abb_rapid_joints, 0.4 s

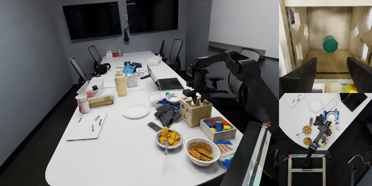R joints -30 140 120 -70 -1 2, 410 -235 153, 0 1 -100, -53 -85 -1, 42. Camera 83 550 602, 67 -62 -41, -71 -70 -10
MoveAbsJ [-30.0,140.3,119.9,-69.6,-0.5,1.9], vmax, fine, tool0;
g_MoveTo 42.3;

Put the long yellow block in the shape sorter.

MoveAbsJ [-30.0,140.1,121.0,-70.9,-0.5,1.8], vmax, fine, tool0;
g_MoveTo 42.9;
